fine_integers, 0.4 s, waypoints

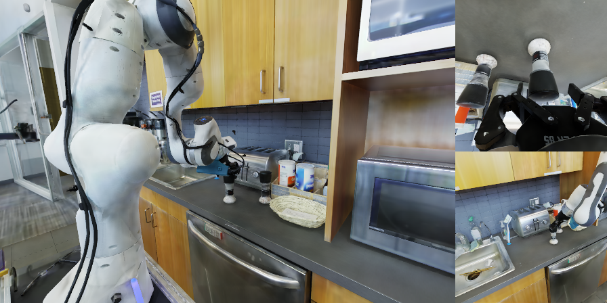R 552 169 130, 57 19 -80, -30 95 1, 87. Camera -118 -436 421, 73 66 -18, 66 -75 -3
55174,16929,13005,-3824,24732,1376,8660

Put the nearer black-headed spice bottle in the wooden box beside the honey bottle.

55943,16939,13007,-3836,24675,1278,8660
